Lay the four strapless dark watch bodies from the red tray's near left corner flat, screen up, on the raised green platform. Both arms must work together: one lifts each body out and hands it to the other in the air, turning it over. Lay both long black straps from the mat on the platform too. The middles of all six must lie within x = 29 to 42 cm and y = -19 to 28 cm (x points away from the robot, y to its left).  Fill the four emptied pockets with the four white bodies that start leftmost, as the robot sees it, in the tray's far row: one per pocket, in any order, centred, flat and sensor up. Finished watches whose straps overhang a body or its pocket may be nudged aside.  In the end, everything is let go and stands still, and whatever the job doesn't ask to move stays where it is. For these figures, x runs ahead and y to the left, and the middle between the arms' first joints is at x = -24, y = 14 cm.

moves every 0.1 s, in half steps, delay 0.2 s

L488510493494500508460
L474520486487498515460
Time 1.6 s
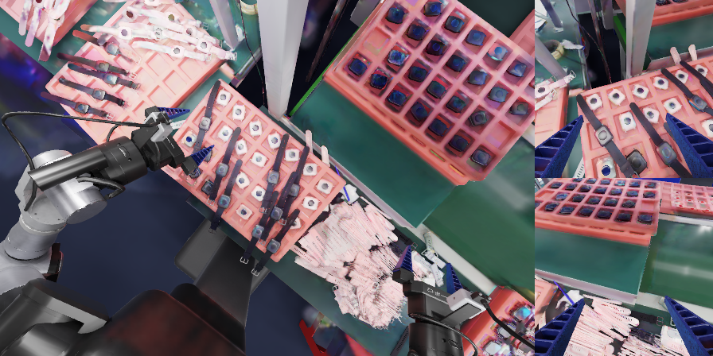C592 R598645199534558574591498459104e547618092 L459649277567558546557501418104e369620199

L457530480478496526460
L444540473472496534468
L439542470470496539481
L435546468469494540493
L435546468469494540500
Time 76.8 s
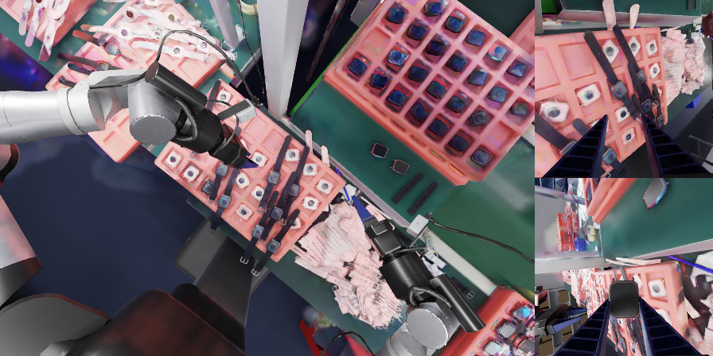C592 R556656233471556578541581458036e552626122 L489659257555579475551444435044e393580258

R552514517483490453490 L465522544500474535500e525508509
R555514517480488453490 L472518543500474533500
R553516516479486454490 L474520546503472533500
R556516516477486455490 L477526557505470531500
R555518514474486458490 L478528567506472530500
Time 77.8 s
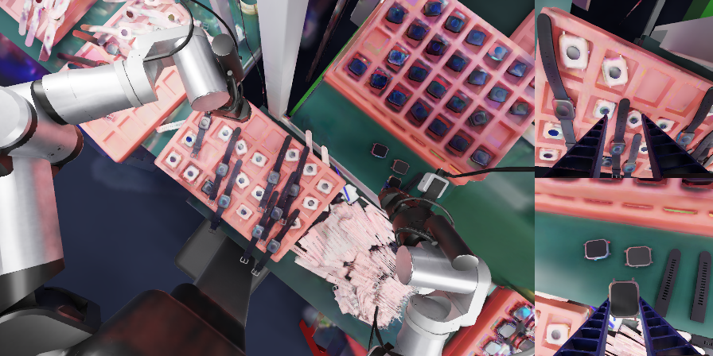C592 R585667241518586549591505458036e562611145 L475674288506600497597493476044e416585264

R506552500 L498544516
R499532496 L497526506
R497510497 L496508501
L500500503
hold
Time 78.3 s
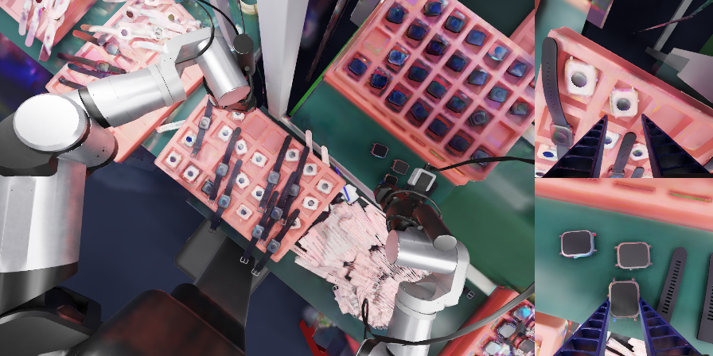C592 R588677241520586546591500459036e560612148 L475684294499600500598501483044e426590263

hold
R499500501500500500514 L500508500
R499500501500500500510 L500516500
R499500501500500500506 L497522500
L497524500
R499490499 L497518500
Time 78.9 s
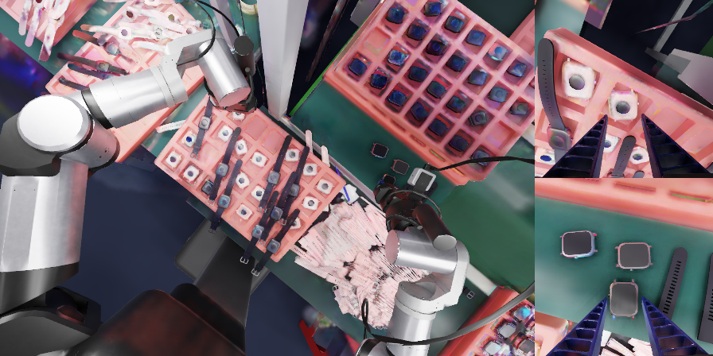C592 R588677242520586546591500459046e560612148 L476686294500600500598500483044e426591262

R499482499 L500512500
R500478497 L500508500
R500478497 L500508500
R500482497 L500508500
R501484499 L500504500500498500483
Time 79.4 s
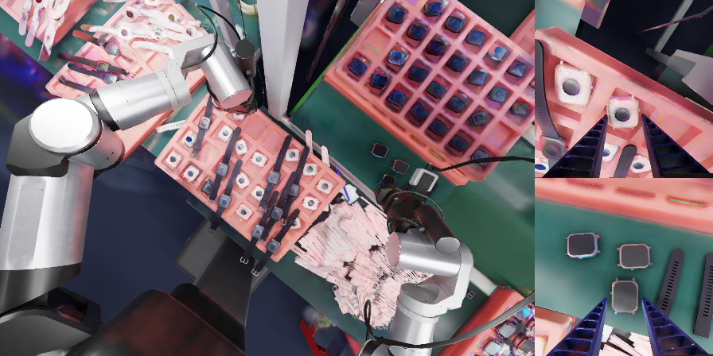C592 R587674241520586546591500460046e561612148 L476689294499600500598501483044e428593262

R500486497 L499502499499500499483
R500486497 L499502499499500499488
R500488497 L499502499499500501488
R501488499 L499502499499500501488
R501488499
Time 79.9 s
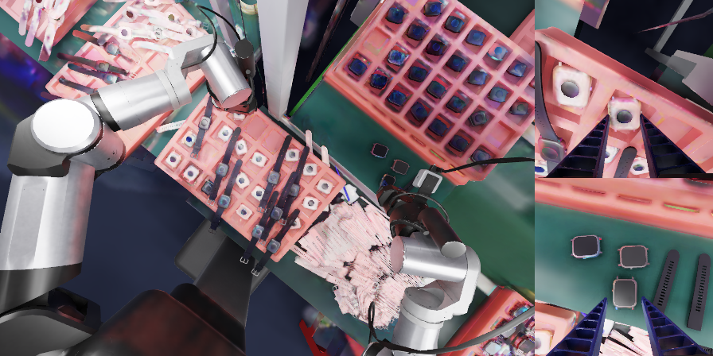C592 R587671241520586546591500460046e562610147 L476689294500600500599500483039e428593262

R500488497
R500490497
R500490497
R500490497
R501488499
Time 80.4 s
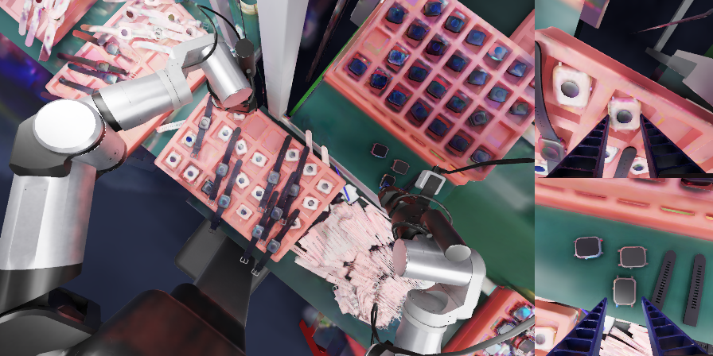C592 R587668240520586546591500460046e562610147 L476689294500600499599500483039e428594262

R501488499
R501488499
R500490497
R500494497
hold
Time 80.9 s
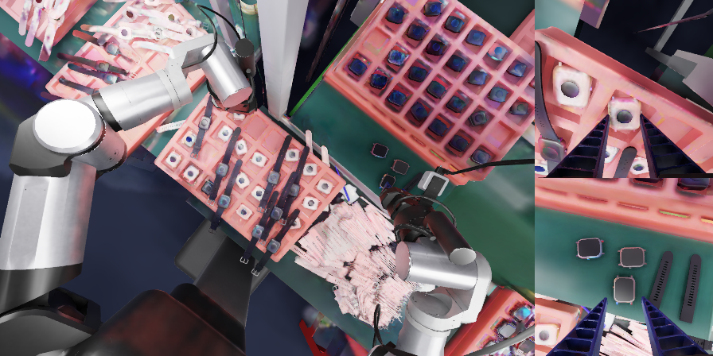C592 R587666240520586546591500460046e563609147 L476689294500600499599500483039e428594262

hold
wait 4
L499484499
L500468497
L503440500
L506422500
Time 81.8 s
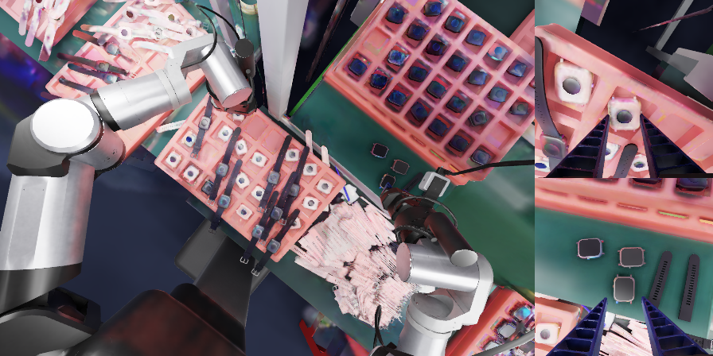C592 R587665240520586546591500459046e563609146 L475688294499600499599501483039e427592262

L494438481503510497490
L479460460503520497490
L454486428500534500490
L442500409500542500490
L435508396499546499490e416490486
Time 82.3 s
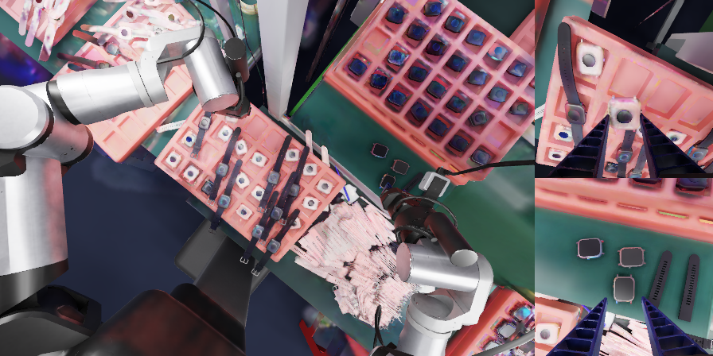C592 R587665240520586546591500459046e563609146 L471675287499600500596501473039e417584264

L434506395499546499490e421492483
L449508416499538499490
L464510438500532500490
L478520465500516500490
L489528480
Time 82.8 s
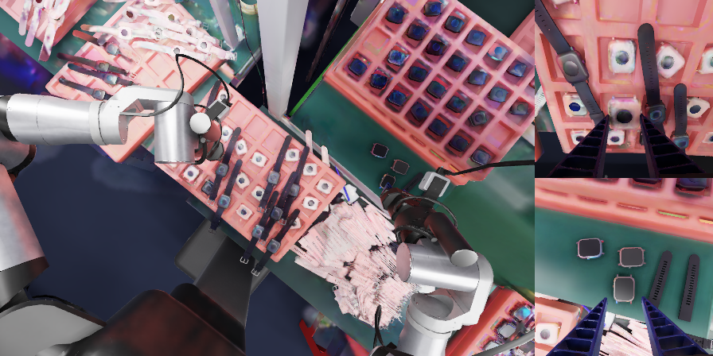C592 R587665240520586546591500459046e563609146 L456677265500600500580500440039e399581261

L496518493
L499504496
hold
hold
L501498504
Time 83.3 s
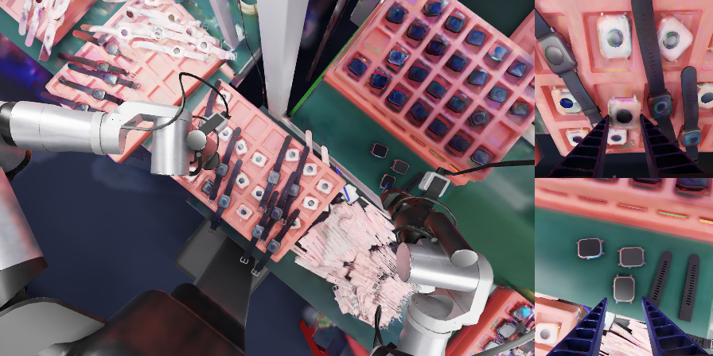C592 R587665240520586546591500459046e563609146 L453682261499600500577500436039e397582260

L501498504
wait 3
L501508501
L503518503
L499518499
L496516498
L499518499
L499518499
L499512499
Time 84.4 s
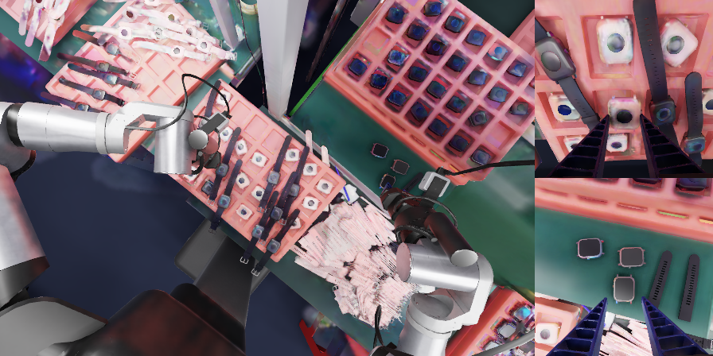C592 R587665240520586546591500459046e563609146 L454685262500600500577500436039e397584260

L492506500
L487502501
L484502501
L492502497
L492502497
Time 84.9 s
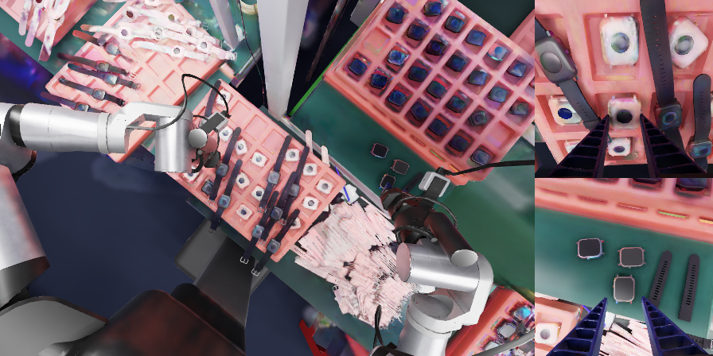C592 R587665240520586546591500459046e563609146 L452686262500600500577500436039e397584260

L490502498
L489502500
L489502500
L492502497
L496502496
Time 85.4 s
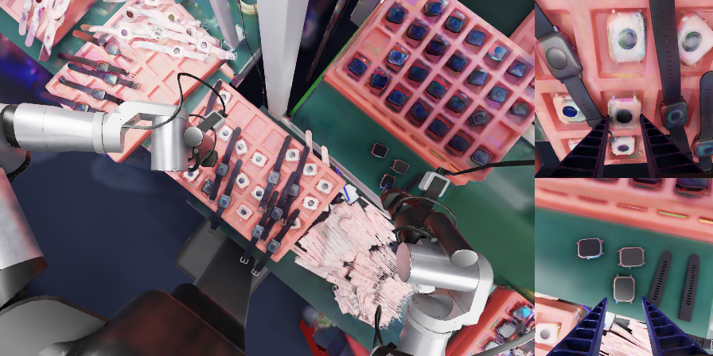C592 R587665240520586546591500459046e563609146 L450686263500600500577500436039e396583259

L497502497
L497506497
L497510497
L497512497
L497508497
L497508497
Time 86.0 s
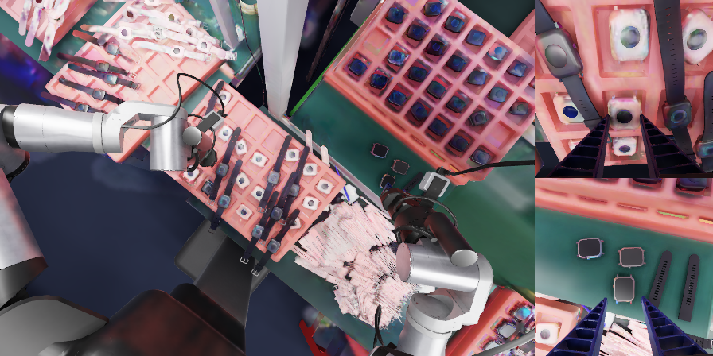C592 R587665240520586546591500459046e563609146 L450687263500600500577500436039e395584259

L497510497
L497512497
L497510497
L497506497499502501514
L497502497499502501505
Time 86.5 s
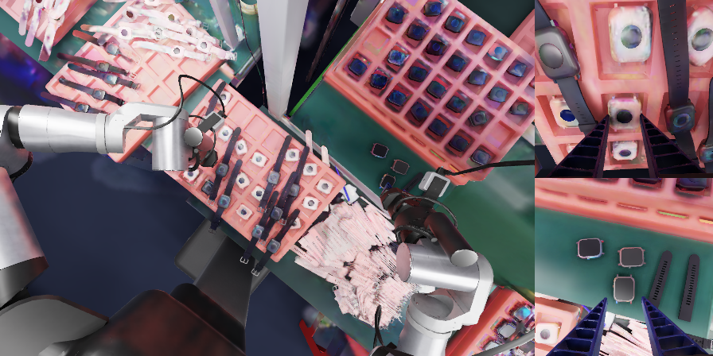C592 R587665240520586546591500459046e563609146 L450689263500600500577500436039e396585259

hold
hold
hold
hold
hold
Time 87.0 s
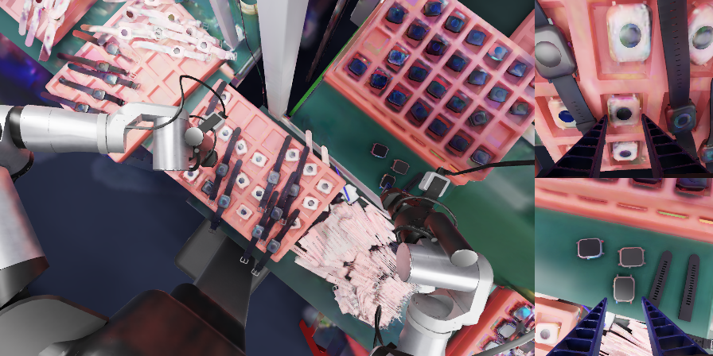C592 R587665240520586546591500459046e563609146 L450690263500600500576500436044e396585259

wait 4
L500482500500500500513
L500464500500500500513
L504448502
L507440493501504499495
L507460488503522497494
L509482483502538496500
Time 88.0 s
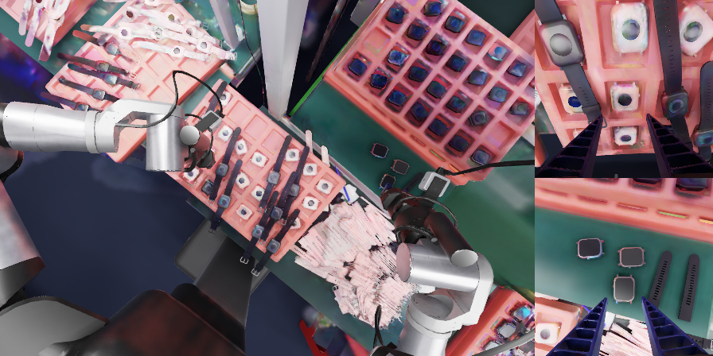C592 R587665240520586546591500459046e563609146 L449682262498600499576501435055e395581259

L505494473499546499500
L504496472500550500500
L505498468500552500500
L505498465501552499500
L505498465500552497500e499514499
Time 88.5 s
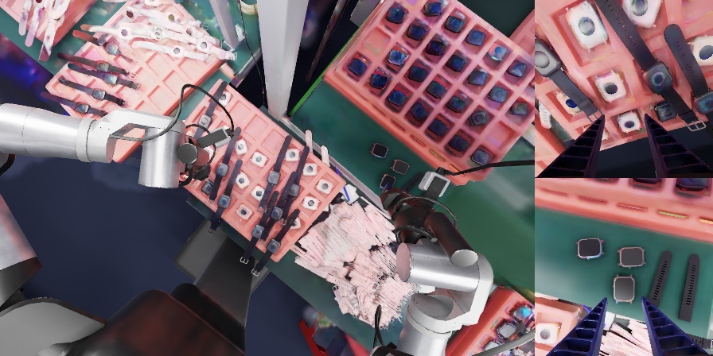C592 R587665240520586546591500459046e563609146 L449678256499600500546501411051e394579259

L504496463499554499500e499516499
L504498463499552499500
L505498465499552499500
L503498465500552500500
L504498466500552500500
